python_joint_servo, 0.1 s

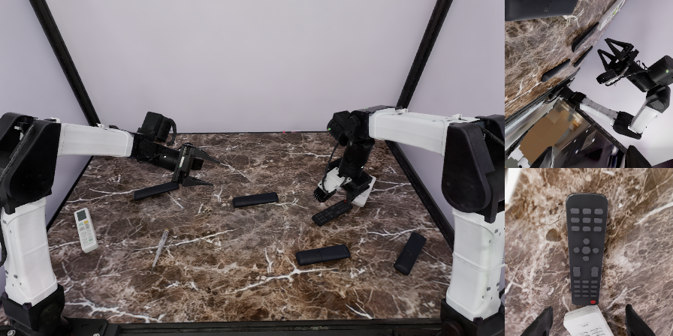R joints 26 116 93 -65 -1 -104, 359 -244 79, 1 4 -100, 80 59 3, 57. L joints -19 114 75 -17 71 -76, 353 107 158, -14 -96 -26, 60 -29 74, 58. Camera -174 -20 663, 73 3 -68, 4 -100 -1
right.servo_j([0.457, 2.023, 1.618, -1.140, -0.024, -1.812])
right.gripper.move(0.057)
left.servo_j([-0.329, 1.981, 1.315, -0.294, 1.234, -1.328])
left.gripper.move(0.058)

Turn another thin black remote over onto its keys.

right.servo_j([0.489, 2.055, 1.619, -1.143, 0.010, -1.799])
right.gripper.move(0.058)
